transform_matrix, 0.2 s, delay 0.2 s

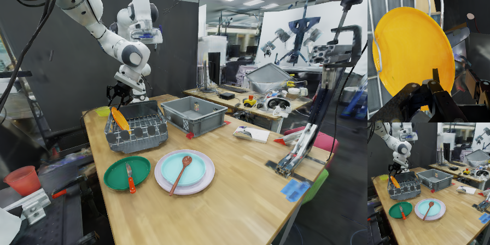R 412 385 209, -58 14 -81, -78 22 59, 40. Camera 293 -439 447, 51 75 -43, 81 -58 -5
matrix: -0.260 -0.775 -0.576 0.412 -0.966 0.220 0.140 0.385 0.018 0.592 -0.806 0.209; gripper: 0.040

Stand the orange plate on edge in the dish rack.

matrix: -0.264 -0.777 -0.572 0.433 -0.964 0.223 0.143 0.369 0.017 0.589 -0.808 0.265; gripper: 0.087
